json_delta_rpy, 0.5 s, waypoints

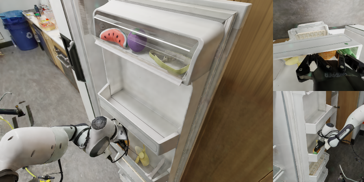R 688 60 44, 33 9 -94, 3 99 11, 67. Camera 438 -421 915, 47 60 -65, 77 -64 -3

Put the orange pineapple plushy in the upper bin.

{"arm": {"position": {"x": 5.5, "y": 0.9, "z": -3.3}, "rotation": {"roll": 0.2, "pitch": -0.2, "yaw": 0.4}, "grip": 0.30}}
